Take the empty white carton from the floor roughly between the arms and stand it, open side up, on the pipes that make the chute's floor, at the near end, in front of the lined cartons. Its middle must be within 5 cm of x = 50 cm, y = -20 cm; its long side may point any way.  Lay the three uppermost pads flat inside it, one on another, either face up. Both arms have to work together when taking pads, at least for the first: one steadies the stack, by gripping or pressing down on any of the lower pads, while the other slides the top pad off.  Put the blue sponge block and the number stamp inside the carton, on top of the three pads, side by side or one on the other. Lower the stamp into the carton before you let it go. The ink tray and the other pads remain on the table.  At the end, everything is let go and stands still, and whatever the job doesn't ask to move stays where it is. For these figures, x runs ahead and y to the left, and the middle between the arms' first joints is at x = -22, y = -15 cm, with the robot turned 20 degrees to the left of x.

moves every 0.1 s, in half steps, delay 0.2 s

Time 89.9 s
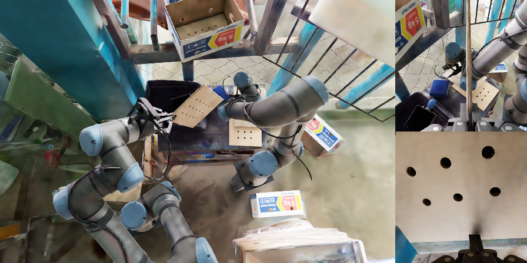C572 R571857431527591531406518530000 L475720337562562548563496423006

L497444549506464472493
L497446549506464472493
L497446549506464474493
L495446548506464474493
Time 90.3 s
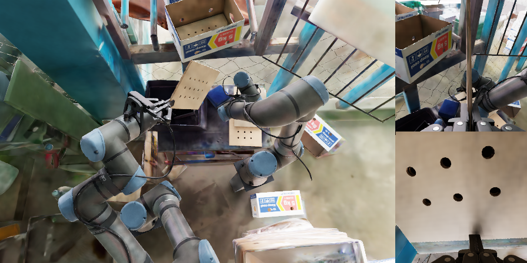C572 R571857431527591531406518530000 L475709347558549564578487439006

L495446548504464473493
L494448550504464473493
L496448551504464473493
L493450552506464474493
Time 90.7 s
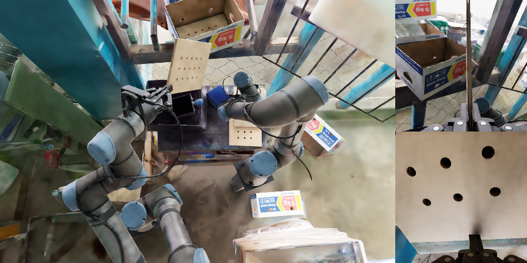C572 R571857431527591531406518530000 L474699355549538579587475458006

L494448550506464474493
L495446548506464474493
L495446548506466474493
L496456542504470478493
